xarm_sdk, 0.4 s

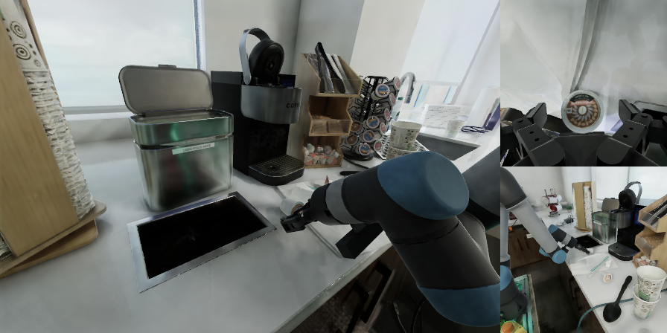R 510 154 28, 70 -19 -68, 1 97 -25, 85. Camera 264 484 324, 73 -53 -42, -57 -82 5
arm.set_servo_cartesian([509.6, 153.7, 28.2, -159.8, 43.2, -166.7])
arm.set_gripper_position(848)

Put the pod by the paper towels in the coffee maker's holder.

arm.set_servo_cartesian([508.8, 154.3, 29.1, -159.8, 42.8, -166.7])
arm.set_gripper_position(450)
